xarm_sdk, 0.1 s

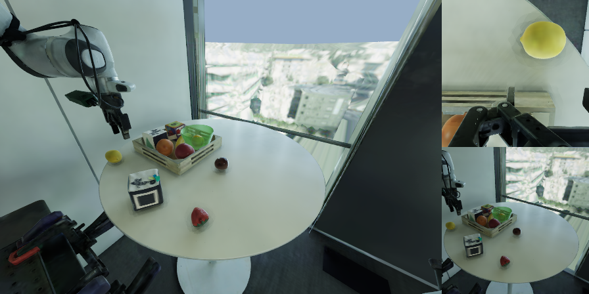R 469 275 102, -1 0 -100, -2 100 0, 77. Camera 240 -365 377, 72 48 -50, 57 -82 3
arm.set_servo_cartesian([469.2, 275.4, 102.1, -180.0, -0.7, -179.1])
arm.set_gripper_position(738)

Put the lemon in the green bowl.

arm.set_servo_cartesian([437.6, 273.0, 102.1, -180.1, -0.2, -179.3])
arm.set_gripper_position(730)
